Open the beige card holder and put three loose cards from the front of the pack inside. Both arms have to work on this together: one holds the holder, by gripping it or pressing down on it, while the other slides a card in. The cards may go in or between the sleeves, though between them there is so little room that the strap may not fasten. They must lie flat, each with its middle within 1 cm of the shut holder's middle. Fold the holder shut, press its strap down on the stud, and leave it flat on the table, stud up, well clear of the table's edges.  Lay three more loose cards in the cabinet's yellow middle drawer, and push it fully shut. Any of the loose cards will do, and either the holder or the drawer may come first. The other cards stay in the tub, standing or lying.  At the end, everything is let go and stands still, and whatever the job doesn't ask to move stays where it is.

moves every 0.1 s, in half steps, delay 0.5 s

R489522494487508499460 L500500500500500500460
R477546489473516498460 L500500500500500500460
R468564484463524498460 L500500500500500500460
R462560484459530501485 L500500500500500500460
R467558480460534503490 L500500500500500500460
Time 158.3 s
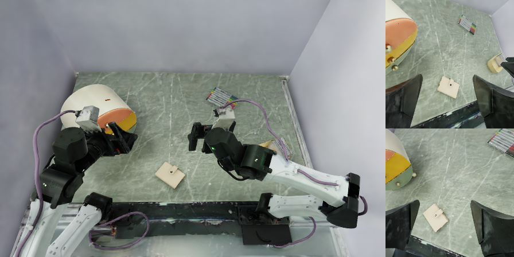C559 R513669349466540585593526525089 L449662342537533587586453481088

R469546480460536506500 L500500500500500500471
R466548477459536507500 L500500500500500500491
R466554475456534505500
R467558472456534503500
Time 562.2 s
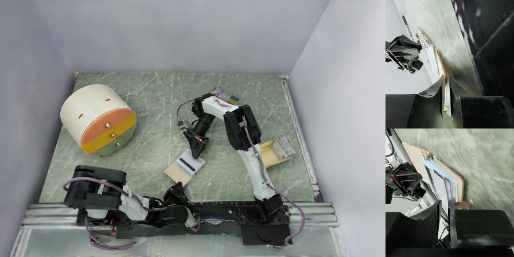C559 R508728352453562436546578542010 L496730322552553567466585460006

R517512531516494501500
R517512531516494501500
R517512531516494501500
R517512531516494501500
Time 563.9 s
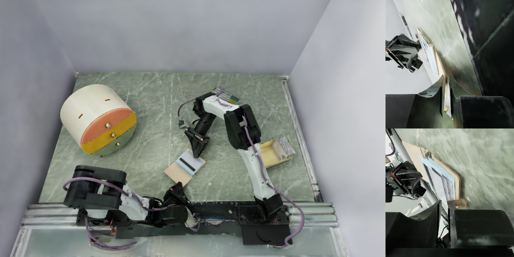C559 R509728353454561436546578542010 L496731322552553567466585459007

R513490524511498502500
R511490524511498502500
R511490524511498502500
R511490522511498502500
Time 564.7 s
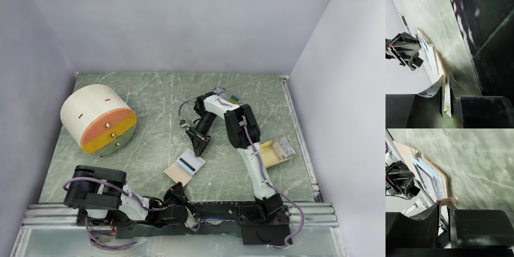C559 R511730356455563437545577545011 L496731322552553567466585459007

R506498507
R504498507
R503498505
R503498505
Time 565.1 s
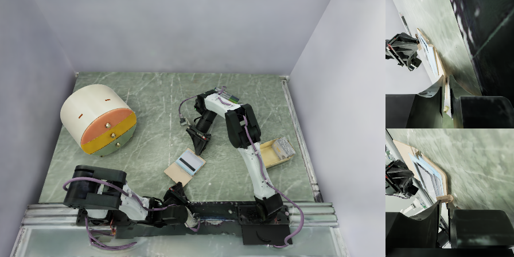C559 R511730357455564438545576547010 L496731322552553567466585459007

R503498505
R503498505
R503498505
R503498505
R503498505
R503498505
R503498505
R503482505507500503500
R501466504509498504500
R485462499511498504500
R470460494509498504500
R463462488507498505500
R451466482
R445464475497502507500
R439466474497502507500
R436464471496502509500
R438464468494502510500
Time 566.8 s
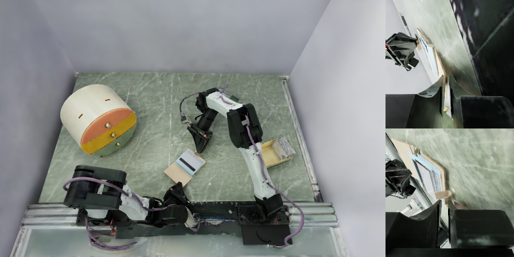C559 R513729360456568441545573551011 L496731322552553567466585459007

R447470471492502510500
R453474471490502510500
R458480474490500510500
R459480472488500511500
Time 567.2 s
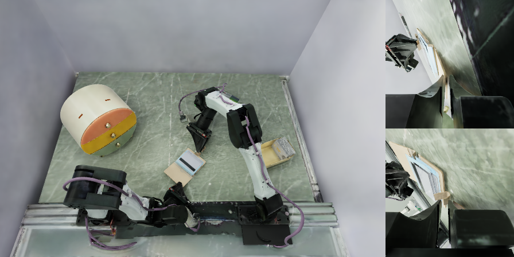C559 R512729361457570443546571553011 L496731322552553567466585459007

R461480470488500509500
R463482463483500508500
R468480458480500504500
R468480456480500504500
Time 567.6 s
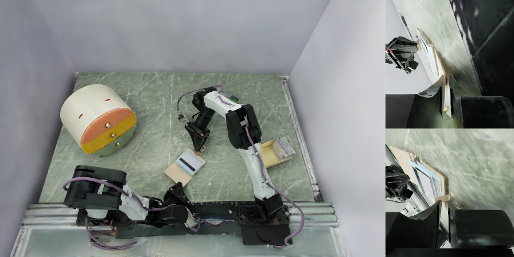C559 R510729362457572445546570555011 L496731322552553567466585459007

R469480453478502505500
R470480455478502505500
R477480462480504504500
R486482472482506504500
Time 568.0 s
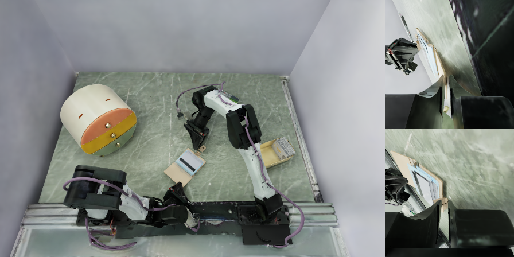C559 R509729364456573448544568558011 L496731322552553567466585459007

R495488485488506503500
R498494492492504502500
R501498496
hold
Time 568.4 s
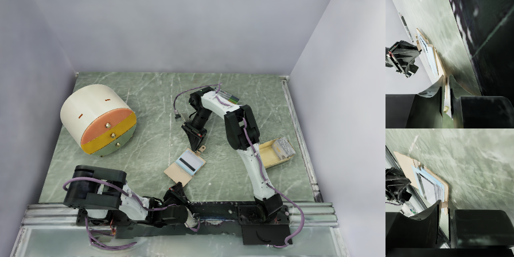C559 R506729361457572446543570558011 L496731322552553567466585459007

R504504499
R504504499
R502504500
hold
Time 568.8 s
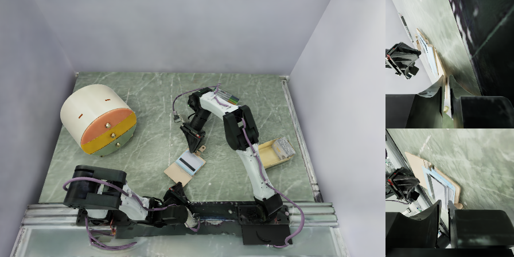C559 R504726359454568442543574553011 L496731322552553567466585459007

hold
hold
hold
hold
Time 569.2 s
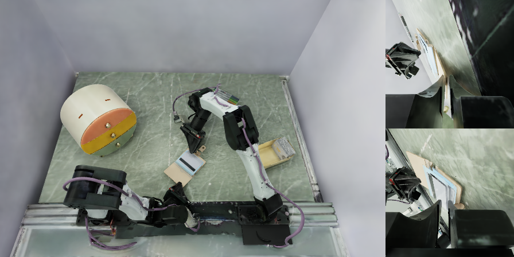C559 R505726358454567442543574552011 L496731322552553567466585459007

R498504500
R495508497
R495512497
R496514499500500500500
R494512501
R496514499500500500500
R496514499
R496514499500500498500
R494512501
